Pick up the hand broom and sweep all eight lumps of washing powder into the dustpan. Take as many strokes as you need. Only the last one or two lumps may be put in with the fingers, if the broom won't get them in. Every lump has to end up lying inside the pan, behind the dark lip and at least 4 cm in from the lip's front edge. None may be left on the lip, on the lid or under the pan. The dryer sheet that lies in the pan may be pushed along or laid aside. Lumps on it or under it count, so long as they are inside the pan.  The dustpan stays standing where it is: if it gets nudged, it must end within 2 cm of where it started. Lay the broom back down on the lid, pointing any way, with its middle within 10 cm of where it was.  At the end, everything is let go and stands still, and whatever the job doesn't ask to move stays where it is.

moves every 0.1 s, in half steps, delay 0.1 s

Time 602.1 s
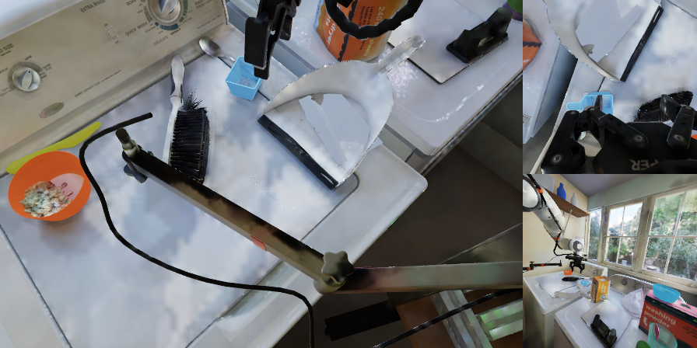C563 R504597347499600498461497408084e609490303

hold
hold
hold
hold
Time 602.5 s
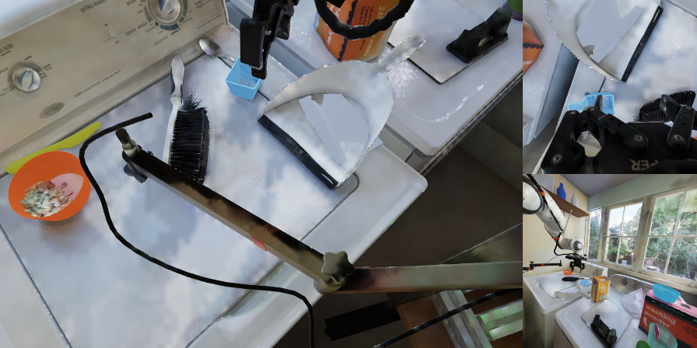C563 R504597348501600498460499408084e607491304

hold
hold
hold
hold
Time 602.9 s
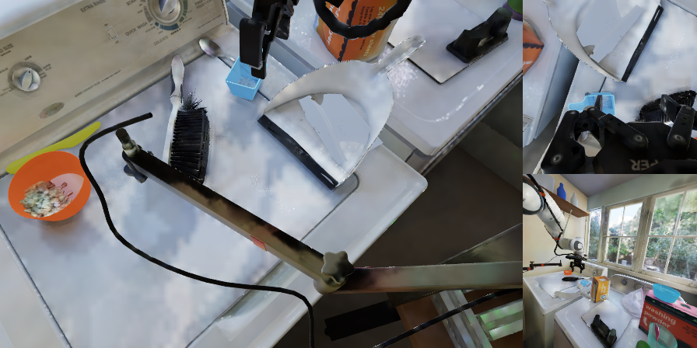C563 R504597348501600498460499409084e607491305

hold
hold
hold
hold
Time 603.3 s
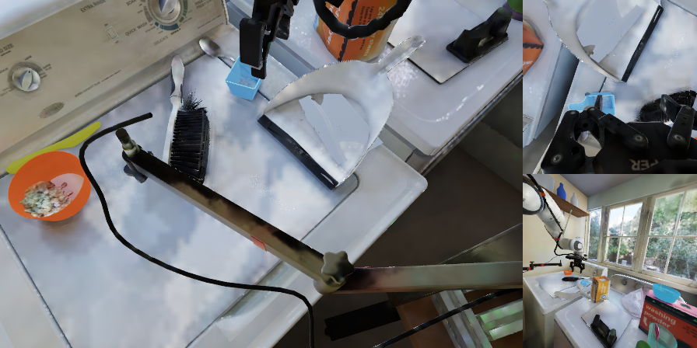C563 R504597348501600498460499409084e607491305

hold
hold
hold
hold
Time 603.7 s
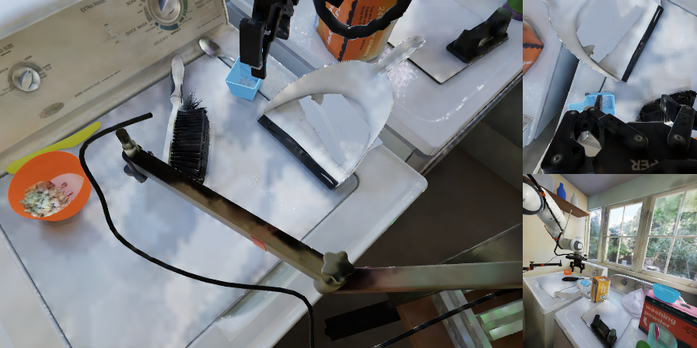C563 R504597348501600498460499409084e607491305

hold
hold
hold
hold
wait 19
done
